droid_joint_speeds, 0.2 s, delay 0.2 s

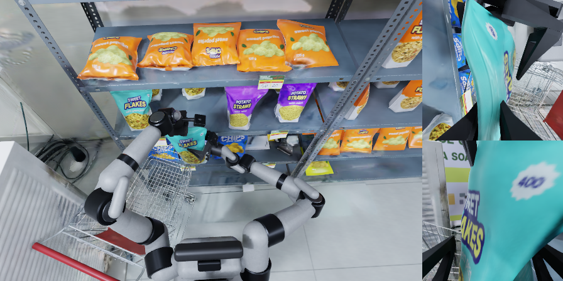R joints -55 53 -62 -115 62 -15 -18, 468 48 191, 36 93 5, 93 -36 7, 76. L joints 7 157 65 -105 84 25 -75, 466 75 269, 10 -21 -97, -99 8 -12, 16. Camera -93 -9 1124, 52 -2 -86, -6 -100 -1

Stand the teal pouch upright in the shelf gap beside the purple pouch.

[0.00, 0.01, 0.00, -0.01, 0.00, 0.00, 0.01, 0.80, 0.00, 0.00, 0.00, 0.00, 0.00, 0.00, 0.00, 1.00]
